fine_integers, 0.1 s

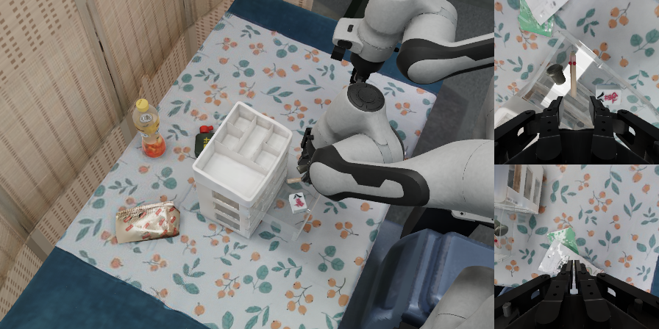R 352 -235 276, 11 2 -99, 8 -100 -1, 4. L 387 -16 222, 25 0 -97, -53 84 -14, 34. Camera 264 610 1327, 20 -46 -87, -92 -39 0
35249,-23473,27629,-31231,-1305,-1727,427,38728,-1637,22198,-8232,27726,-1015,3387

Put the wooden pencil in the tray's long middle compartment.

33744,-25199,27813,-31143,-2153,-2438,0,39339,-1594,22275,-8496,27673,-991,3383
